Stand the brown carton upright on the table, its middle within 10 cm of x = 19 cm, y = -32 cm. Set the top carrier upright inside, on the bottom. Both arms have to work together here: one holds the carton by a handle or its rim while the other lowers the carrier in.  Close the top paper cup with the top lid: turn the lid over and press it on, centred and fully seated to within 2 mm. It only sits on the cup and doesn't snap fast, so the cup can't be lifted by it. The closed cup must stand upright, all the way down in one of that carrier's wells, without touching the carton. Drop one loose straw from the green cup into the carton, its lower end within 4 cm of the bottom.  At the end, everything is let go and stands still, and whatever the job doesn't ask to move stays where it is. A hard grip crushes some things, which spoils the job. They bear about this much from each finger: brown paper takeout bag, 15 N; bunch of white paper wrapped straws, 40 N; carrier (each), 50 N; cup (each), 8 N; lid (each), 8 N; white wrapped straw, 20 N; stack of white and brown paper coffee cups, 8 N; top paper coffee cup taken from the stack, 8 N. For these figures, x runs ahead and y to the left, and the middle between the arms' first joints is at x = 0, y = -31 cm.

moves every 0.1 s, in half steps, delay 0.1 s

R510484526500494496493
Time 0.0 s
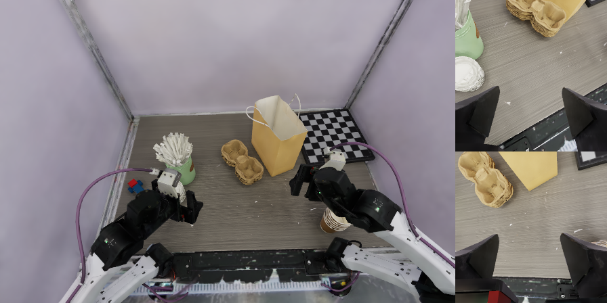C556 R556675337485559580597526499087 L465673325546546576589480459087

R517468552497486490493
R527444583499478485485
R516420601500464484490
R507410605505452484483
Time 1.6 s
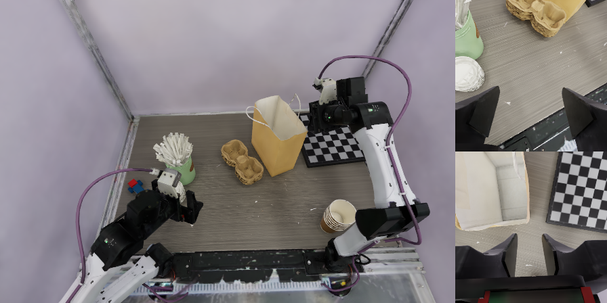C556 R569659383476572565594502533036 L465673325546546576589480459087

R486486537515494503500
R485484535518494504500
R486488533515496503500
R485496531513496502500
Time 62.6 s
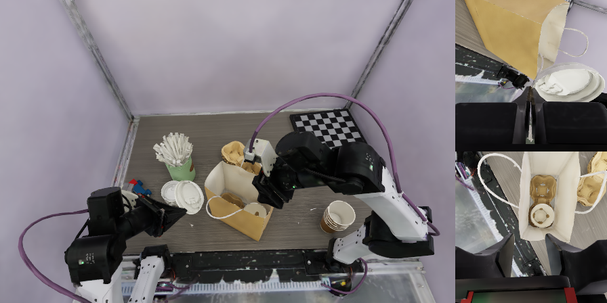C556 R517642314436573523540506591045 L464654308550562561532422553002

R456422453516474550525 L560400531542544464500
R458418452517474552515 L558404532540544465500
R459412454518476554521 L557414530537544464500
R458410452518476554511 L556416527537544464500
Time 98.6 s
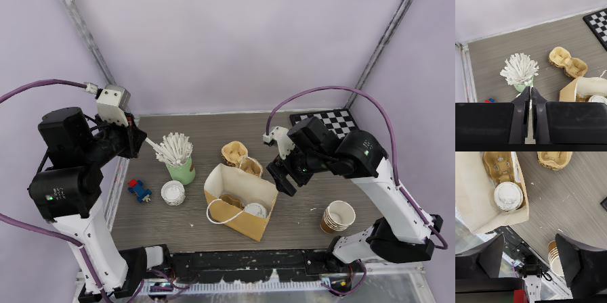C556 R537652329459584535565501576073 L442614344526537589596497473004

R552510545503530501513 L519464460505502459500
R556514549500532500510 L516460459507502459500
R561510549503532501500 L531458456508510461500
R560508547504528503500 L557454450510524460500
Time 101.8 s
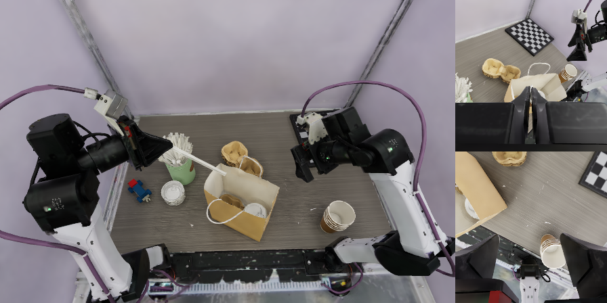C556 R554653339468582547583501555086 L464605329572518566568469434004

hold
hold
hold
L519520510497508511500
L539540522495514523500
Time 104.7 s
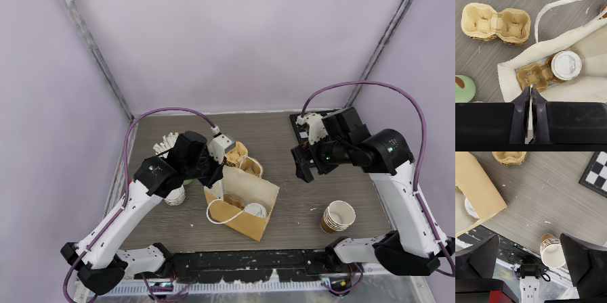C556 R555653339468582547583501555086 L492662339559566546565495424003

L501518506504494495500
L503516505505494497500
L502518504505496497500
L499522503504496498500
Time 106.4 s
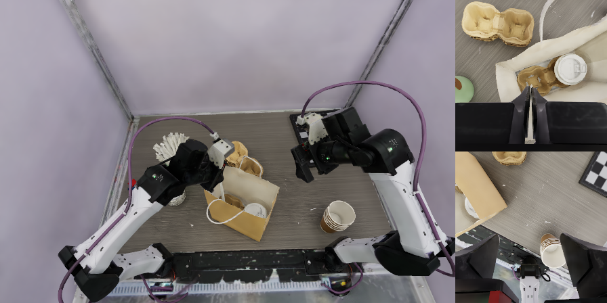C556 R555653339468582547583501555086 L492667339559563550567495426003

L500502500500500500519
L500502500500500500515
hold
hold
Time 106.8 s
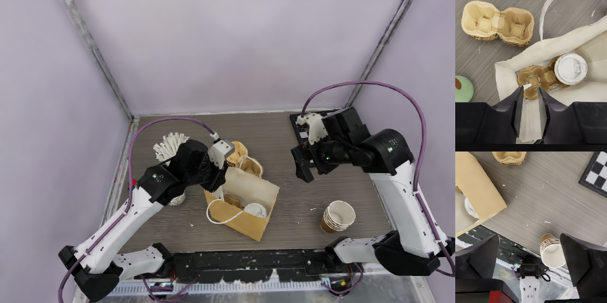C556 R555653339468582547583501555086 L492668339559564550567495426022

hold
hold
L489480492
L480460484
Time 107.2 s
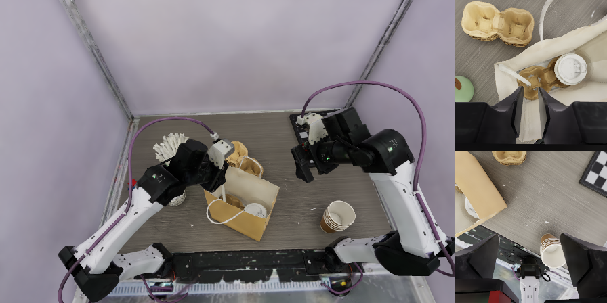C556 R555653339468582547583501555086 L492667339559563550567495426022

L469440473
L463422466
L448424455497502504511
L434438445494504510511
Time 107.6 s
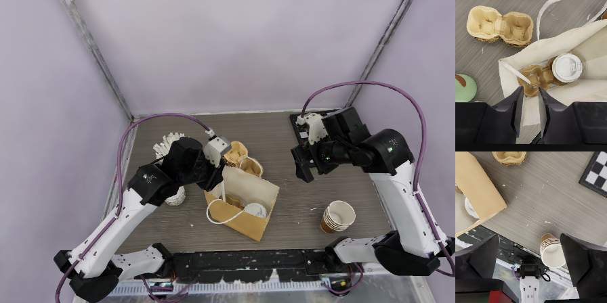C556 R555653339468582547583501555086 L490659337560561551567496426023

L428460439491506516525
L431478437490508519517
L440492440488510520512
L448496446489510517500
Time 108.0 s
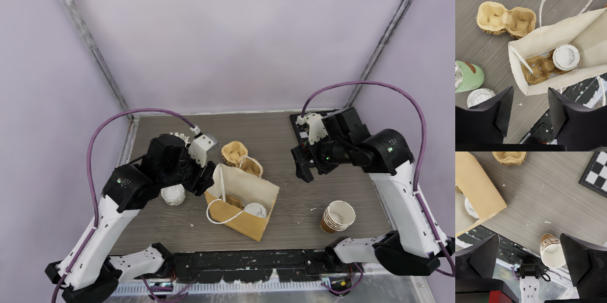C556 R555653339468582547583501555086 L482651332558563552568497427049

L463498461492510514500
L468498467492508511511
L475496470494508510511
L476492472495508507508
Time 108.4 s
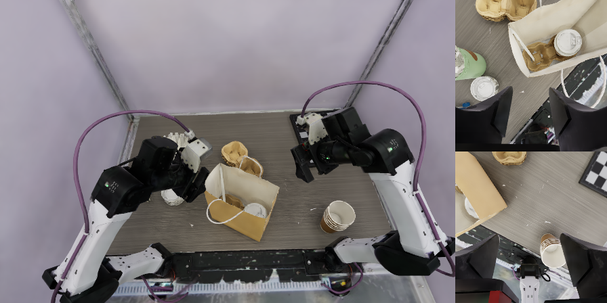C556 R555653339468582547583501555086 L476651326555568549567499426055

L477490474495508507500
L478492476495508507500
L479492475495508507500
L482494476495508507500
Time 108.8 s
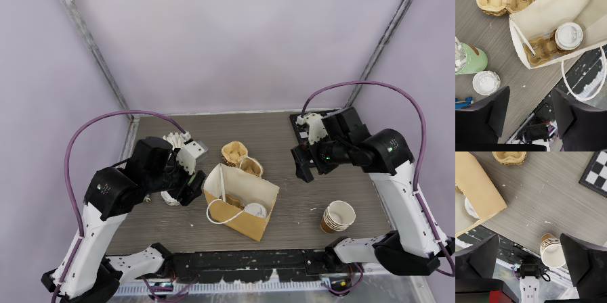C556 R555653339468582547583501555086 L473649324554570548566500425060

L485496481496506505500
L490498485496506505500
L493498488495506503500
L496498489496506502500
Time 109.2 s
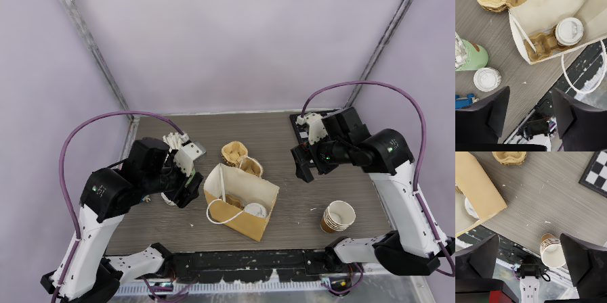C556 R555653339468582547583501555086 L471649323553571547566501425060

L497496490496506502500
L498496492
L498496492
L499500494
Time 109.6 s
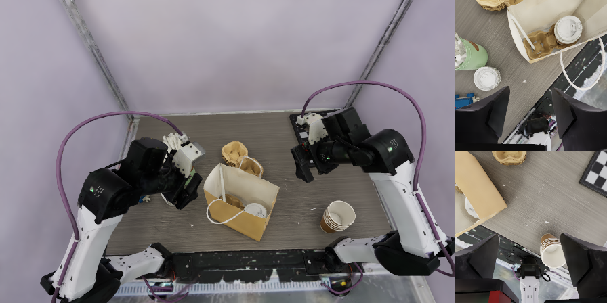C556 R555653339468582547583501555086 L471648322553571546565501424060

L500504496
hold
hold
hold
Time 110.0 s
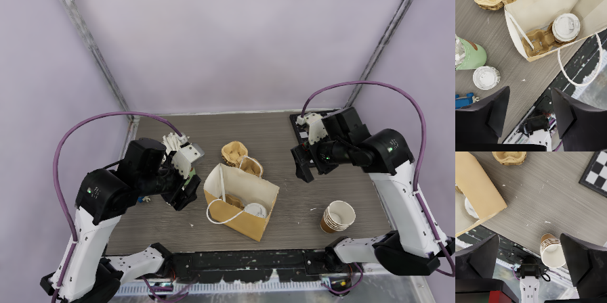C556 R555653339468582547583501555086 L471648320554571545563501423060

hold
hold
hold
hold
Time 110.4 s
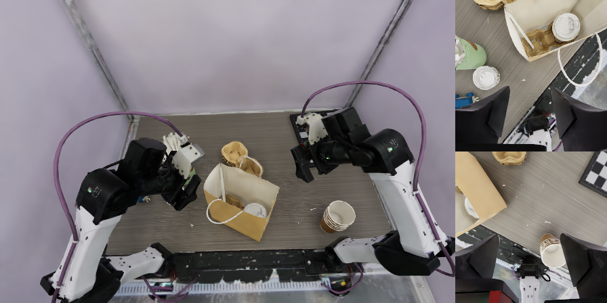C556 R555653339468582547583501555086 L471648321554572545563501423060

hold
hold
hold
hold
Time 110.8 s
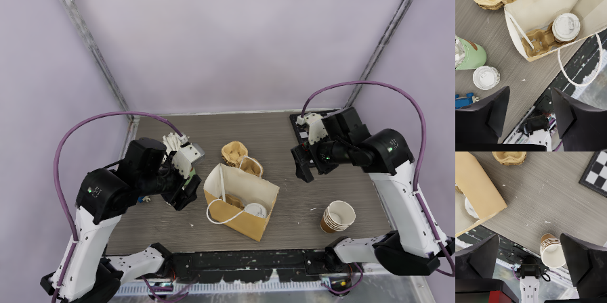C556 R555653339468582547583501555086 L471648321554572545563501423060

hold
hold
hold
hold
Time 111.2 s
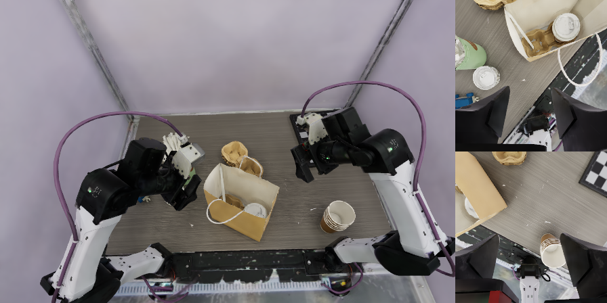C556 R555653339468582547583501555086 L471648321554572545563501423060

done
